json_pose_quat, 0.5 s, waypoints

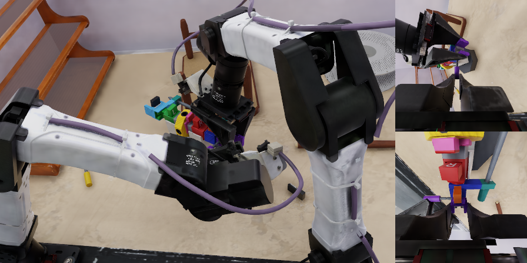R 241 -106 126, -11 25 -96, 85 -48 -22, 38. L 188 -68 146, 90 -3 -44, -43 -32 -84, 12. Camera -250 -196 701, 65 21 -73, 14 -98 -16
{"right": {"position": [0.241, -0.106, 0.126], "rotation": [0.137, -0.861, -0.490, -0.012], "gripper": 0.038}, "left": {"position": [0.188, -0.068, 0.146], "rotation": [0.298, -0.687, 0.499, -0.436], "gripper": 0.012}}

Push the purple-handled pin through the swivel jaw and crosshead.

{"right": {"position": [0.240, -0.106, 0.126], "rotation": [0.140, -0.859, -0.493, -0.014], "gripper": 0.024}, "left": {"position": [0.188, -0.069, 0.143], "rotation": [0.302, -0.686, 0.496, -0.437], "gripper": 0.000}}
